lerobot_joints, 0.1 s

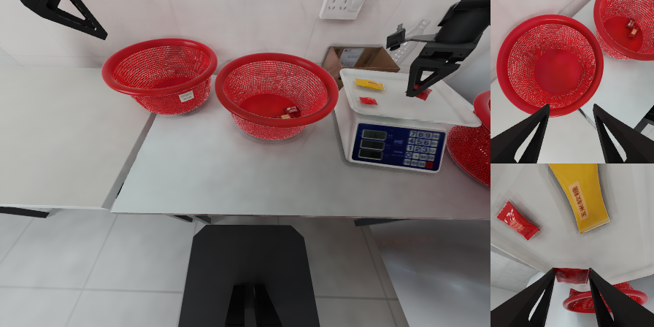R joints -121 53 133 -80 -105 25 89, 556 -400 150, -15 -16 -97, 69 -72 1, 52. L joints 81 -61 -54 87 94 -20 -88, 593 331 244, 36 -36 -86, -71 -70 0, 66. Torso joints 160. Base. Camera 221 25 348, 49 0 -87, 1 -100 1
{"right_j1.pos": -120.9, "right_j2.pos": 52.7, "right_j3.pos": 132.5, "right_j4.pos": -79.8, "right_j5.pos": -104.5, "right_j6.pos": 25.2, "right_j7.pos": 88.6, "right_grip.pos": 52, "left_j1.pos": 80.5, "left_j2.pos": -61.4, "left_j3.pos": -54.4, "left_j4.pos": 87.2, "left_j5.pos": 94.2, "left_j6.pos": -20.3, "left_j7.pos": -88.3, "left_grip.pos": 66, "t1.pos": 159.9, "forward.pos": 0.0, "left.pos": 0.0, "turn_left.pos": 0.0}

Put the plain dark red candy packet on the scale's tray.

{"right_j1.pos": -117.9, "right_j2.pos": 53.8, "right_j3.pos": 131.3, "right_j4.pos": -78.9, "right_j5.pos": -101.4, "right_j6.pos": 26.8, "right_j7.pos": 88.7, "right_grip.pos": 48, "left_j1.pos": 80.5, "left_j2.pos": -61.4, "left_j3.pos": -54.4, "left_j4.pos": 87.2, "left_j5.pos": 94.2, "left_j6.pos": -20.3, "left_j7.pos": -88.3, "left_grip.pos": 65, "t1.pos": 159.9, "forward.pos": 0.0, "left.pos": 0.0, "turn_left.pos": 0.0}
